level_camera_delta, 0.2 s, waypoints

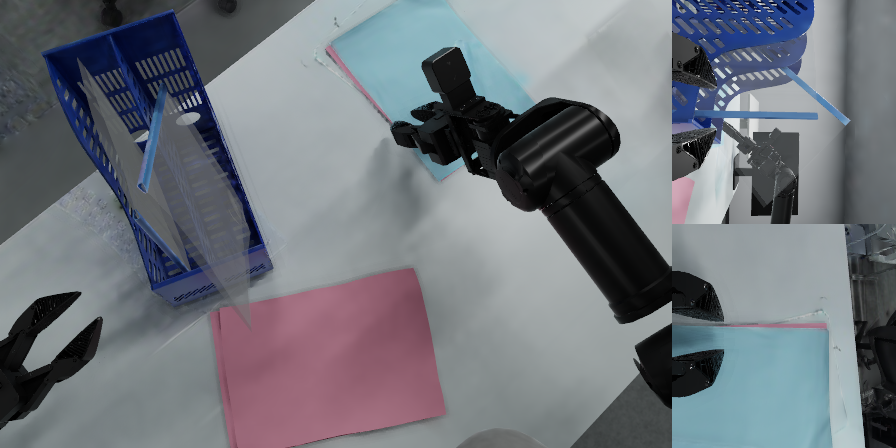R 113 971 485, -37 76 53, 82 0 57, 29. L -316 838 154, 72 -17 67, 68 0 -73, 40. Camera 1006, 0 95 31, 100 0 0

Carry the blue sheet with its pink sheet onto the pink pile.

R497501499499500501501 L500500500500500500501
